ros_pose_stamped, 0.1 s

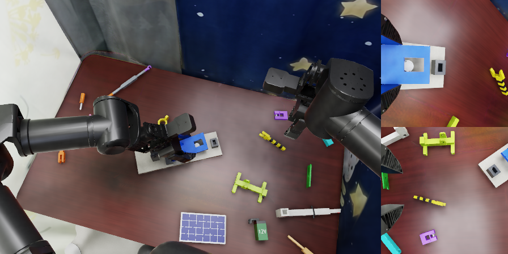R 506 -181 196, -11 3 -99, 99 -11 -11, 45. L 425 91 45, 28 -48 -83, -87 -50 0, 58. Camera 148 14 969, 35 9 -93, 26 -97 0
right_pose: {position: {x: 0.5061, y: -0.1806, z: 0.1956}, orientation: {x: -0.745, y: -0.665, z: 0.030, w: 0.048}}
right_gripper: {position: 0.0449}
left_pose: {position: {x: 0.4249, y: 0.0914, z: 0.0447}, orientation: {x: 0.828, y: -0.479, z: 0.252, w: 0.147}}
left_gripper: {position: 0.0580}

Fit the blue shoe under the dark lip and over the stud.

right_pose: {position: {x: 0.5061, y: -0.1807, z: 0.1956}, orientation: {x: -0.745, y: -0.665, z: 0.030, w: 0.048}}
right_gripper: {position: 0.0452}
left_pose: {position: {x: 0.4222, y: 0.0936, z: 0.0438}, orientation: {x: 0.820, y: -0.495, z: 0.247, w: 0.148}}
left_gripper: {position: 0.0162}
